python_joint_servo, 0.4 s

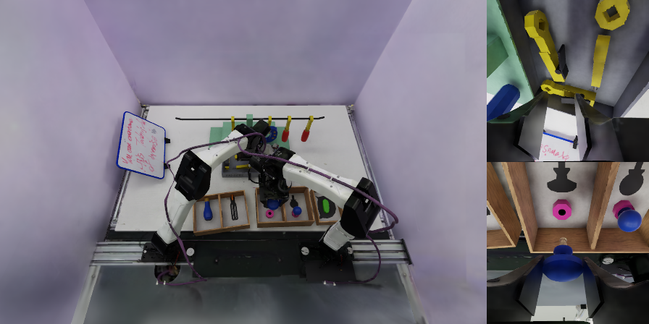R joints 49 92 77 -76 2 48, 151 -96 129, 2 -3 -100, 3 -100 3, 46. L joints -42 133 118 -62 -12 49, 403 26 70, 31 1 -95, -95 0 -31, 33. Camera -165 7 950, 52 1 -86, 0 -100 -1
right.servo_j([0.857, 1.607, 1.344, -1.320, 0.036, 0.834])
right.gripper.move(0.046)
left.servo_j([-0.733, 2.329, 2.067, -1.084, -0.207, 0.855])
left.gripper.move(0.033)

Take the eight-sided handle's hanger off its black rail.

right.servo_j([0.856, 1.607, 1.119, -1.059, 0.027, 0.825])
right.gripper.move(0.000)
left.servo_j([-0.712, 2.053, 1.698, -0.697, -0.198, 0.683])
left.gripper.move(0.032)
